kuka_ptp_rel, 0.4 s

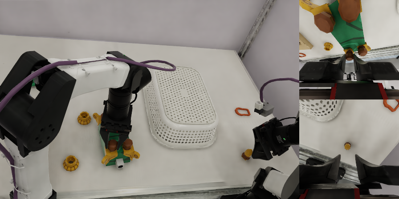R joints -40 51 33 -57 -27 -61, 148 -363 72, 46 20 -87, 42 -91 2, 53. L joints -45 95 72 -66 0 -32, 176 106 91, 0 -1 -100, -21 -98 1, 27. Camera -249 190 731, 66 -24 -71, -15 -97 19

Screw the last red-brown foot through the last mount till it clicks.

R: GRIP(53.0)
L: PTP_REL {A1 -3.28, A2 1.00, A3 0.95, A4 0.09, A5 0.21, A6 22.12}
L: GRIP(0.0)
